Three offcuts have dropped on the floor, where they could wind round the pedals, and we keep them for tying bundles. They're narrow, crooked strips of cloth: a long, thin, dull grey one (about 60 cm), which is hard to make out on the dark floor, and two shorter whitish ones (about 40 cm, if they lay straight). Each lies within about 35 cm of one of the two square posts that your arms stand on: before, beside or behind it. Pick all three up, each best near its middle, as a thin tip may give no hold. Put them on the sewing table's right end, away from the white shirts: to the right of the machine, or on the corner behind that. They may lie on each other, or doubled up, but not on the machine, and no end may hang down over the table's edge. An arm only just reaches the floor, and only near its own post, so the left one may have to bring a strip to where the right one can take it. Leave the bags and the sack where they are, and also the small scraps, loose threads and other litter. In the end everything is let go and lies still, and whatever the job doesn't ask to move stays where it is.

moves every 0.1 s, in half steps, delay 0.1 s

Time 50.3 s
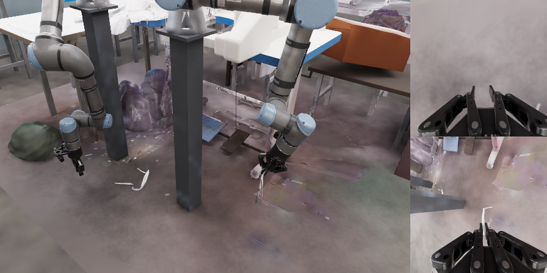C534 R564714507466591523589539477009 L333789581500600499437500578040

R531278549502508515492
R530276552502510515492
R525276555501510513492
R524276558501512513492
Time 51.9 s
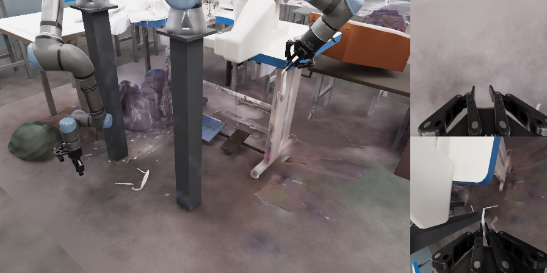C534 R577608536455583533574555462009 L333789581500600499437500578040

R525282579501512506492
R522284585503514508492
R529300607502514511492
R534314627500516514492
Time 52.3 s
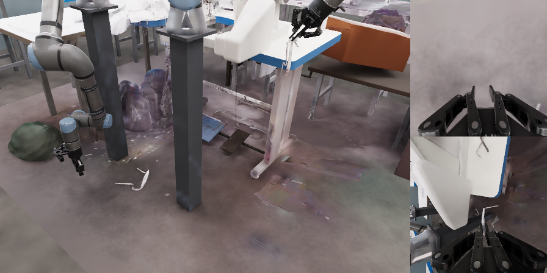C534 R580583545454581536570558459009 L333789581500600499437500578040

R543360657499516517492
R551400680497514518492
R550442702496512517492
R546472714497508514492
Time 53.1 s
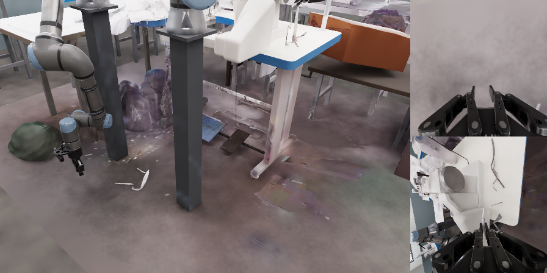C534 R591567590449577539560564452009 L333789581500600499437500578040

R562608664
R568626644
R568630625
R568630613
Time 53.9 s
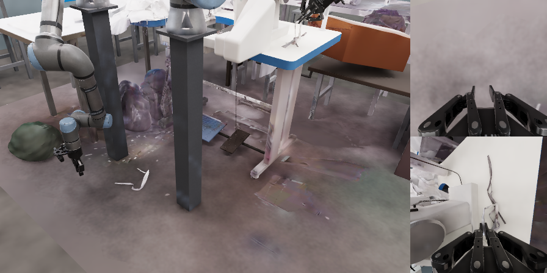C534 R606594621449577539559564451009 L333789581500600499437500578040

R554572584
R551562579
R547554568
R546540566
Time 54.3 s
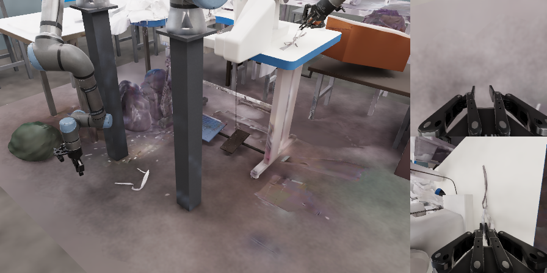C534 R613603630449577539559564451009 L333789581500600499437500578040

R538530557
R532524548
R524518539
R519512531
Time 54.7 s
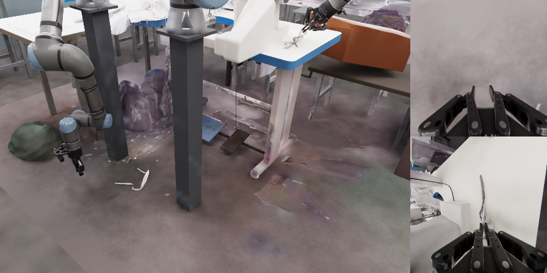C534 R618606637449577539560564451009 L333789581500600499437500578040

R513508520
R508504514
R504502510
R501500506
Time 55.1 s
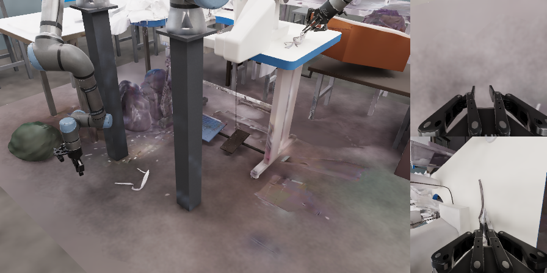C534 R619607639449577539560564451009 L333789581500600499437500578040

R500500504
hold
hold
R498500501501500502527
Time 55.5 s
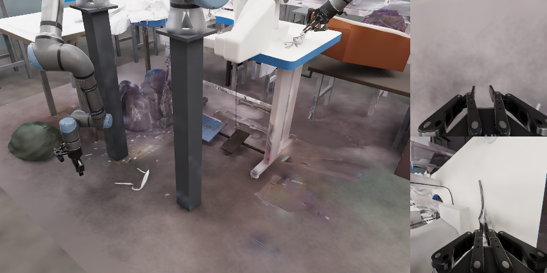C534 R620607639449577539560564451009 L333789581500600499437500578040

R498500501501500502527
R498500501500500500526
R500500500500500500526
R500500500500500500518
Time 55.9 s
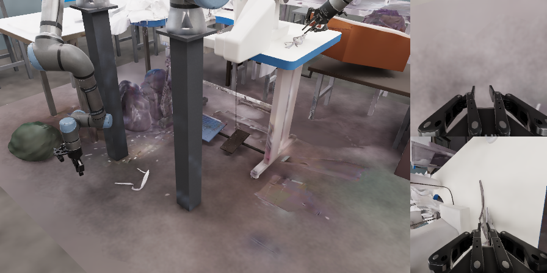C534 R619607639449576539559564452031 L333789581500600499437500578040

hold
hold
hold
hold
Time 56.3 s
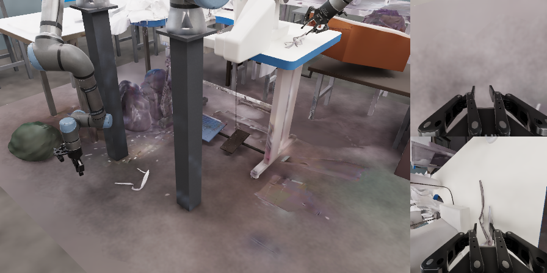C534 R619607639449576539559564452035 L333789581500600499437500578040

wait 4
R506490491
R513478483
R525454449
R536430418
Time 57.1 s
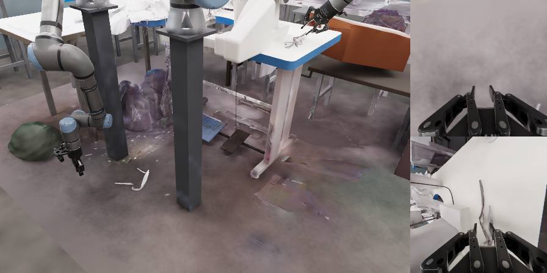C534 R620607638448576539559565451035 L333789581500600499437500578040

R541412376
R539402344
R531402316
R524406299
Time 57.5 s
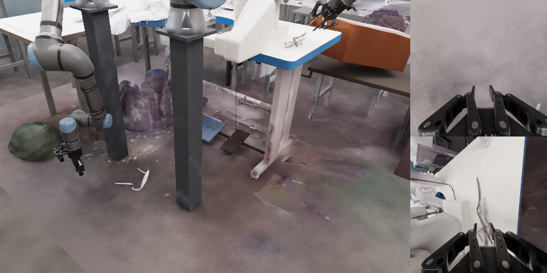C534 R625597623449576539559564452035 L333789581500600499437500578040

R515414293
R508420290
R504434321
R501448351
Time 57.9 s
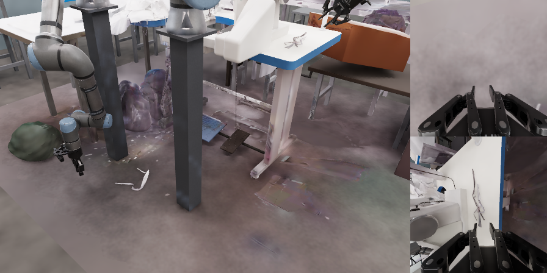C534 R627587599449576539559564452035 L333789581500600499437500578040

R500464398
R499478437
R499486465
R498490482
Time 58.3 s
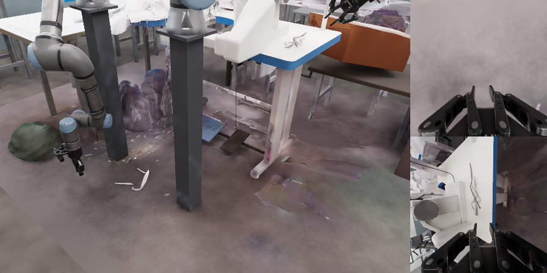C534 R627583587449576539559565452035 L333789581500600499437500578040

R499494491
R500494496
R501496497
hold
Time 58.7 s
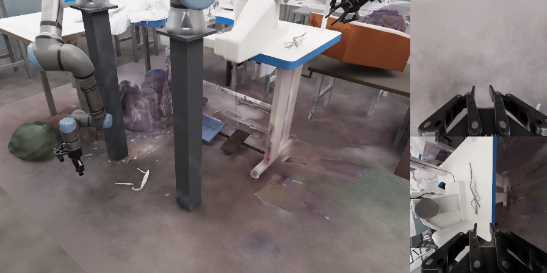C534 R626583586449576539559564452035 L333789581500600499437500578040

hold
hold
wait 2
R489508490501502502522
R478516480499504503522
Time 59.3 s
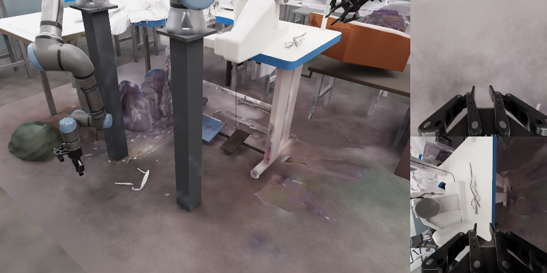C534 R626582586449576539559564452035 L333789581500600499437500578040

R450538453501512506522
R428554429502518511522
R400576407504524514511
R380592391504528518500
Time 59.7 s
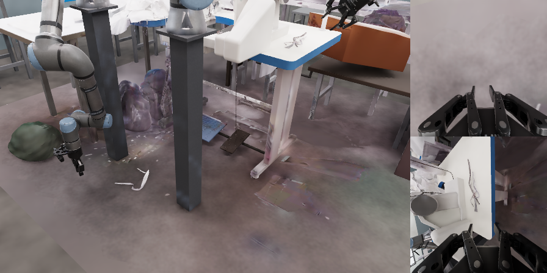C534 R620587580448575542555566449057 L333789581500600499437500578040

R365604381504530518500
R358612378505532520500
R354618379505532520500
R351622381505532520500
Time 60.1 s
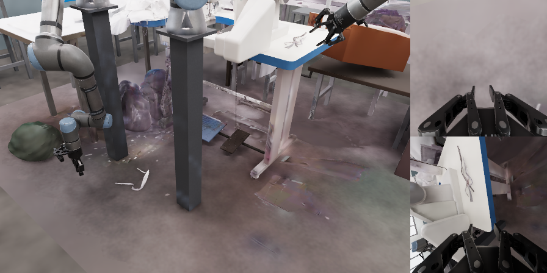C534 R605599565449570550543571444057 L333789581500600499437500578040

R347628383505534520500
R345630387505534520500
R344632392504534518500
R343634395504536518500
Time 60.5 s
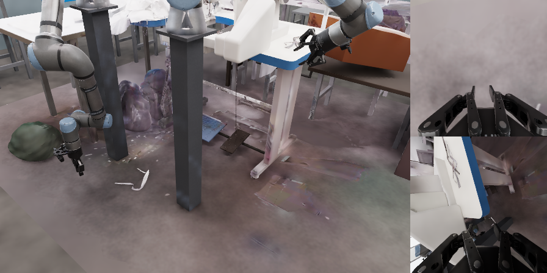C534 R587615551451564558528575441057 L333789581500600499437500578040

R342636401504538518500
R342638405503538517500
R341640411502540515500
R341644415501542516500
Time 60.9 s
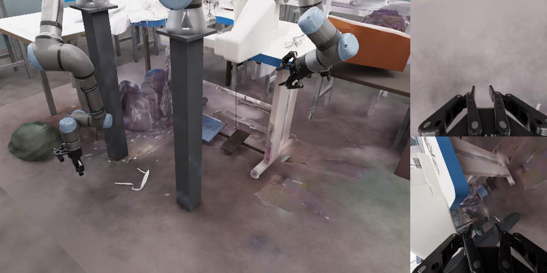C534 R568631539456560567514578439057 L333789581500600499437500578040

R340646421500544514500
R340650425497546514500
R340652432496548512500
R339654438493550511500
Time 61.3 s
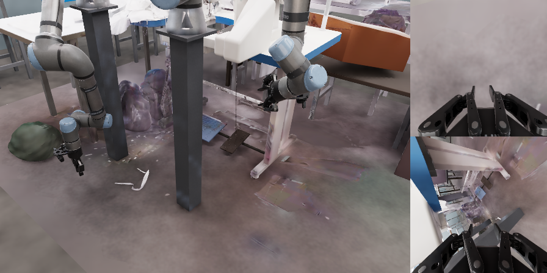C534 R550649529466558574498578437057 L333789581500600499437500578040

R337656446490550511500
R336656451489550509500
R335658459487550510500
R335658466486550508500
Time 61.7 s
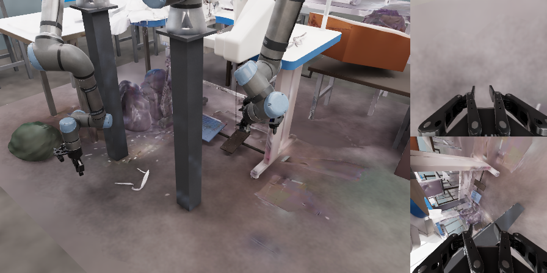C534 R531667521479560577481575436057 L333789581500600499437500578040

R333658474485550510500
R333660481483548511500
R332660491483546511500
R332660499481544512500
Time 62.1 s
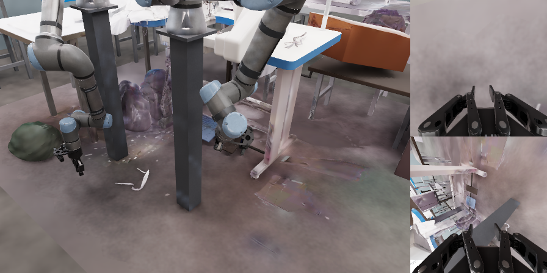C534 R511686518492565576466569437057 L333789581500600499437500578040

R331660508481542512500
R331660516480540513500
R331658527480540513500
R332658536480538513500
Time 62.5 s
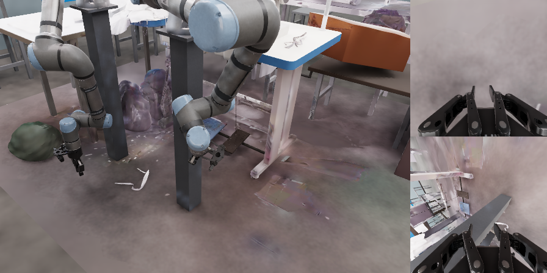C534 R491706518502571570451562439057 L333789581500600499437500578040

R335658549480538513500
R338658558480538513500
R345658568480540513500
R348658578478542514500
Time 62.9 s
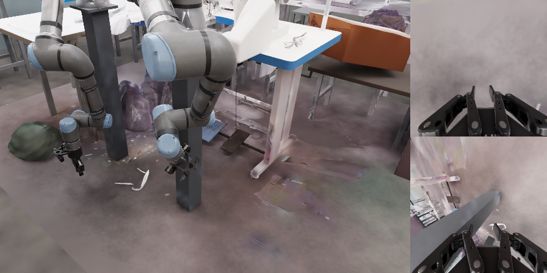C534 R471724522509577563439554442057 L333789581500600499437500578040

R358656586478544514500
R367652592475546513500
R381644593475548513500
R392638595474550511500
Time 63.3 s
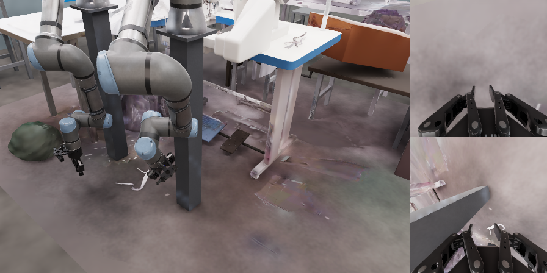C534 R454743532516584553426545450057 L333789581500600499437500578040

R404626592472550512500
R414618589472552512500
R420610587471552513500
R425604587471552513500
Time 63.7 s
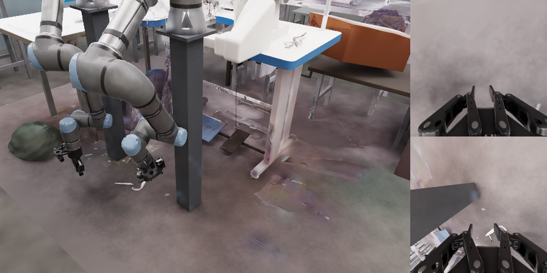C534 R442758542521590538415536462057 L333789581500600499437500578040

R426598589470554516500
R427596590469554519500
R431590590472552522500
R435586592474548523500
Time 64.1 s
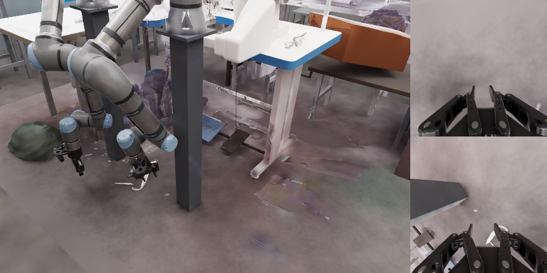C534 R433770551522595522406526478057 L333789581500600499437500578040

R448572579479540520500
R458558569484532517500
R476538548490520511500
R486524530494512506500
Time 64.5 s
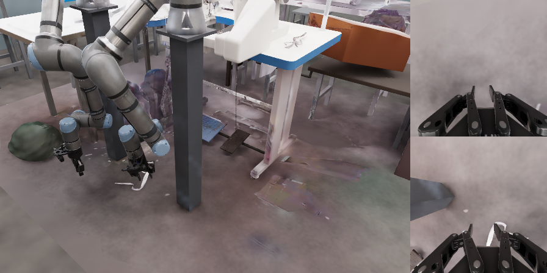C534 R426778560516598510402517492057 L333789581500600499437500578040

R496514517498506504500
R501508509
R503504505
R505502504
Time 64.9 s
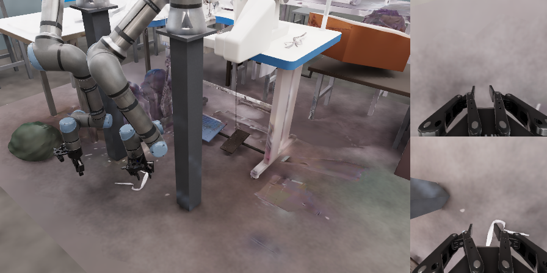C534 R425780562515598509401516495057 L333789581500600499437500578040

R504502502
hold
hold
hold
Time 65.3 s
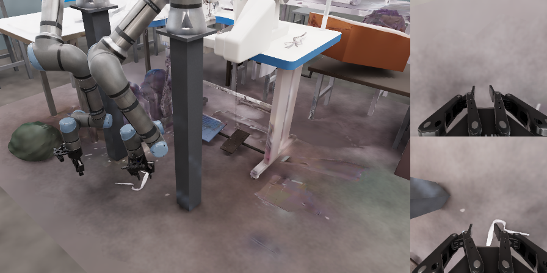C534 R425780563515598509401515495057 L333789581500600499437500578040

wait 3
R497508507498502501500
R492516514498506504500
R485538528497510507500
R481556542496516509500
R472576562494522513500
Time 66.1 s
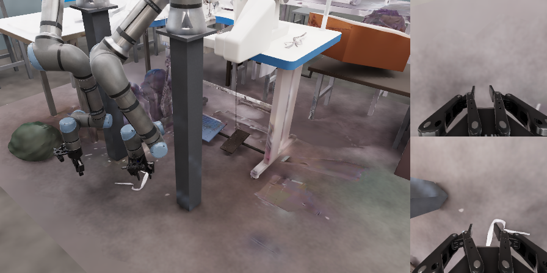C534 R424783565513599508401514497057 L333789581500600499437500578040

R464588579493528519500
R462592587490532522500
R460592591490532522500
R470584573491526520500
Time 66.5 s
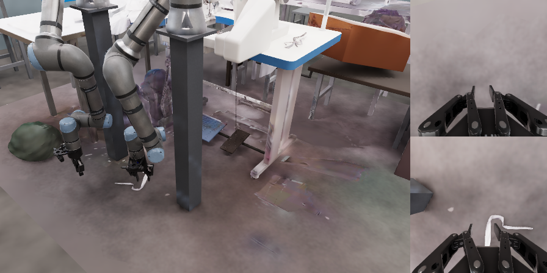C534 R420793573506600503401506508057 L333789581500600499437500578040

R478578556494520513500
R487564536496514509500
R493554523499508506500
R498540513
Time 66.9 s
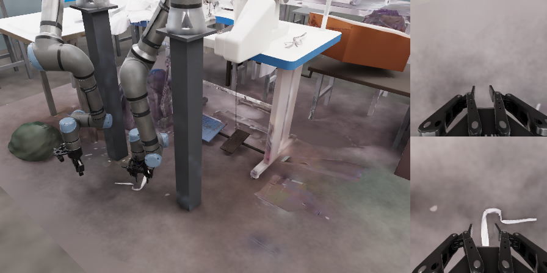C534 R417802580500600501401500516057 L333789581500600499437500578040

R500528507
R502518503
R502512503
R501506502
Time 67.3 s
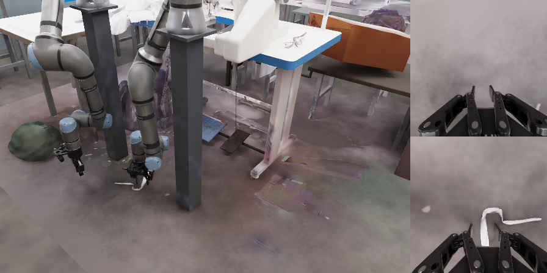C534 R417806580500600501401500517057 L333789581500600499437500578040

R501504502
hold
hold
hold
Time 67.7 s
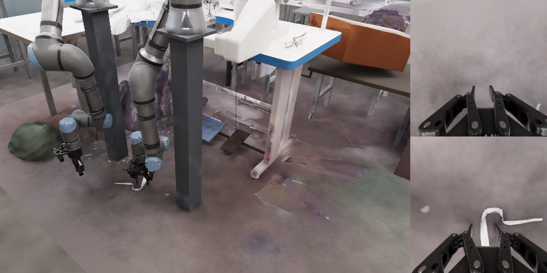C534 R417806581500600501401500517057 L333789581500600499437500578040

R503500501499500498460
R503500501499500498460
R500500500500500500460
hold
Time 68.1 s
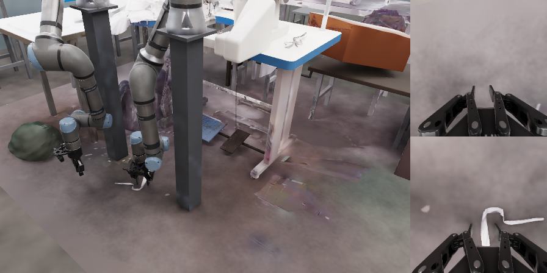C534 R417806581500600500401500517046 L333789581500600499437500578040

R497498499498500501460
R497498499498500501469
R497498499498500501482
R496500500500500500482
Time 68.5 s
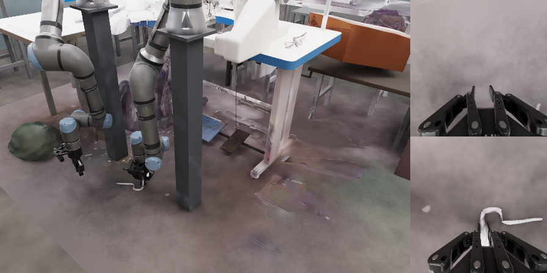C534 R417806581500600500401500517018 L333789581500600499437500578040

R497500499500500500483
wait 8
R501498502
R500496500
R500492500
R496488500
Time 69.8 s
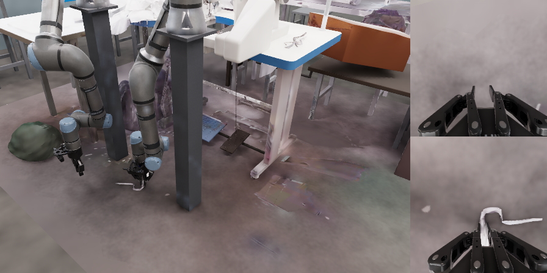C534 R417806581500600500401500517018 L333789581500600499437500578040

R496484500
R494480499
R496472498
R495468496
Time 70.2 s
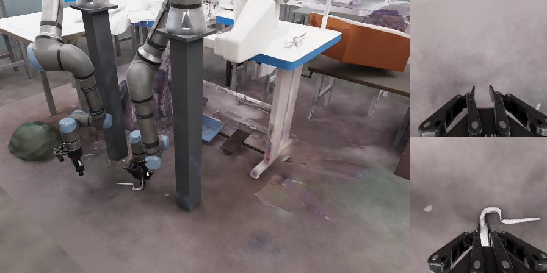C534 R417804581500600500401500517018 L333789581500600499437500578040

R496460490502498499490
R497454488
R498444482502494496490
R501438476501492494490
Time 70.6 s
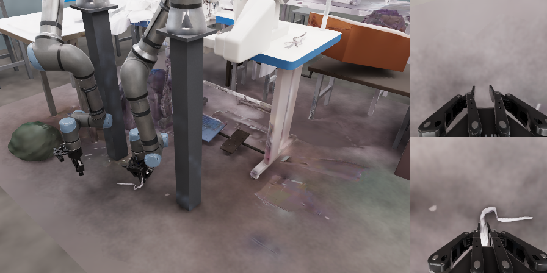C534 R417799579501600500401501516018 L333789581500600499437500578040

R505426466502488492490
R510418456504486491490
R519408439506478487490
R528398424510474482490
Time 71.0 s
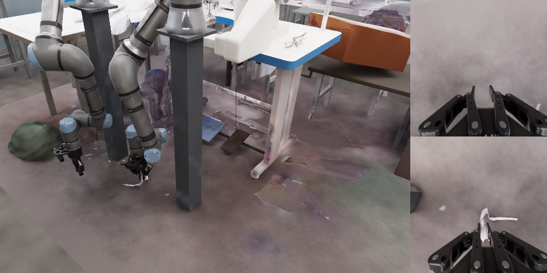C534 R418791575505600502401504511018 L333789581500600499437500578040

R540396409514466477490
R548394399517460475490
R556400397522454475490
R562406398526448474490
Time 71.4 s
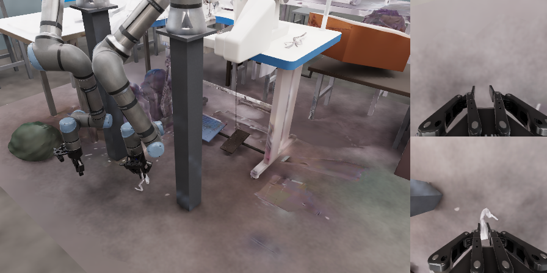C534 R423778564514599509401514497018 L333789581500600499437500578040

R562412403529446475490
R563416409532444475490
R560416411534444479490
R561414413535442481490
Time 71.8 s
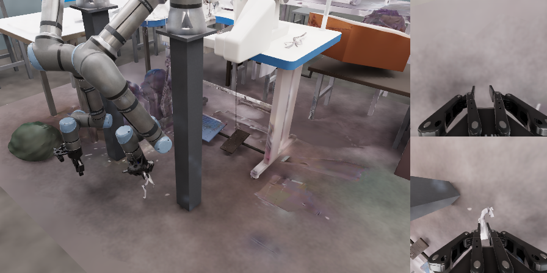C534 R430768552520595524406526478018 L333789581500600499437500578040

R561400405536442482490
R563386397536442482490
R568366390534446483490
R571352383533450482490
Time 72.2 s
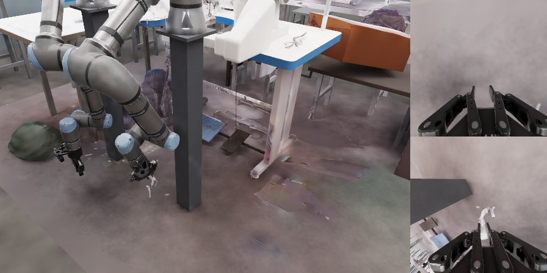C534 R438756540519588543416538461017 L333789581500600499437500578040

R576338384529456482490
R581332384526460481490
R585326391522464482490
R590322395520468483490
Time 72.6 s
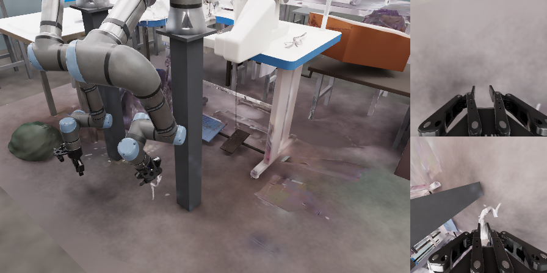C534 R447737526517581556428549451017 L333789581500600499437500578040

R594318404519470481490
R598316411517472482490
R600316422517472482490
R600316431516470483490
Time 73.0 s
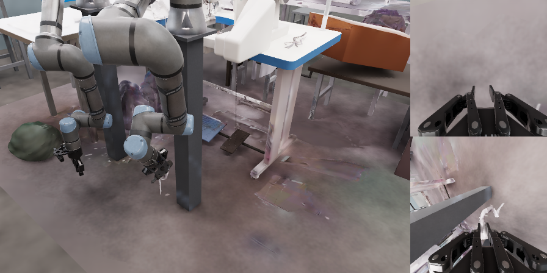C534 R458715514515575564438558447017 L333789581500600499437500578040

R594332444514472484490
R587348455513472487490
R570380468510478489490
R556408480509482492490
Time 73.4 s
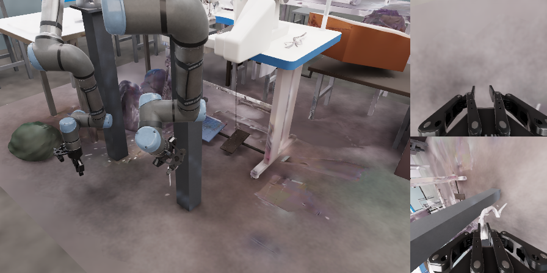C534 R469696508511570570448565444017 L333789581500600499437500578040

R536440487506488494490
R522464493503492498490
R512480497
R506490499
